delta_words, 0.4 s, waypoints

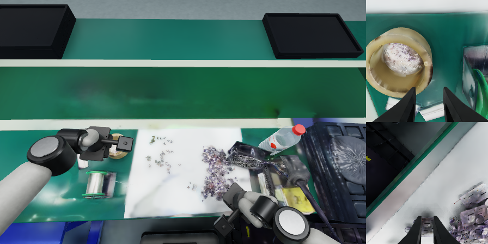R 190 651 -3, -1 100 0, -70 0 71, 11. L -247 565 155, 0 100 0, -5 0 -100, 26. Camera 666, 2 90 43, 100 -2 0

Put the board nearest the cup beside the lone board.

R right 1 up 20 away 2 tipaway 0 close 4 L right 0 tipaway 0 close 1
